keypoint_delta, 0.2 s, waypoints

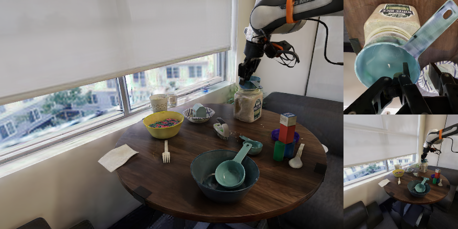R 288 237 862, -16 96 24, -72 5 -69, 34. Camera 423, -3 39 92, 100 9 0

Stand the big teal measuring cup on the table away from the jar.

R500504498494498500501498506
